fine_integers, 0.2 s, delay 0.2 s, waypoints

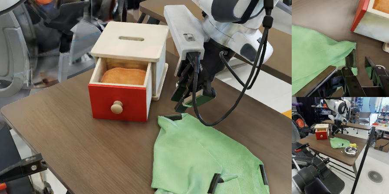R 653 190 46, -35 23 -91, 27 95 13, 30. Camera 308 -349 527, 36 72 -59, 89 -45 0
65292,18959,4599,-3330,-27214,-2608,3016

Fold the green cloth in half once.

65650,19007,2870,-3423,-27308,-2609,3027
